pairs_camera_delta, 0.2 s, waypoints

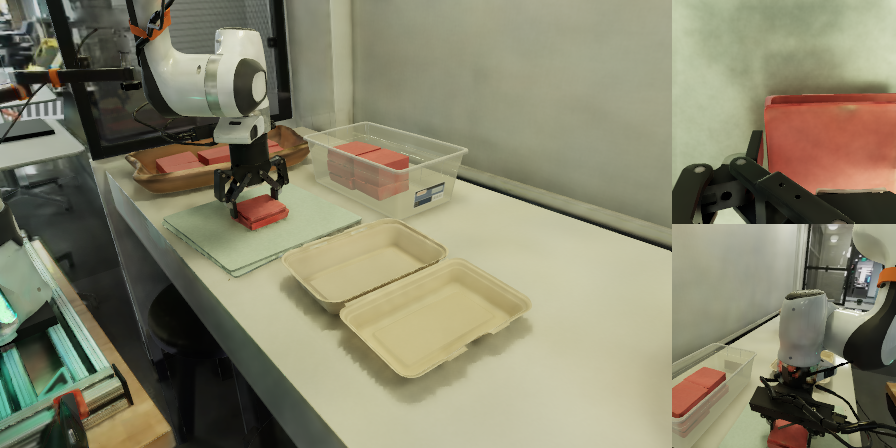R -165 -25 934, 0 88 47, 81 -28 52, 88. Camera 409, -5 -89 -45

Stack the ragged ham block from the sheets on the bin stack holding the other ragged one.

position x=+9 y=+1 z=-7 rotation rx=-1.6 ry=+0.8 rz=-2.3
